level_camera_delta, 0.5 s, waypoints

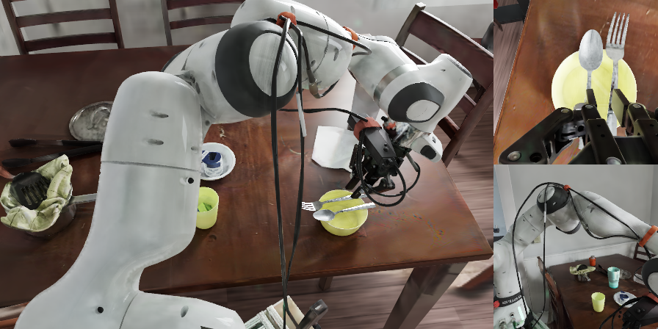R 251 757 627, -41 91 -11, -35 -4 94, 24. Camera 876, 0 73 68, 100 -1 0

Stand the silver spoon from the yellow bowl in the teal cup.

R530516498494509502499
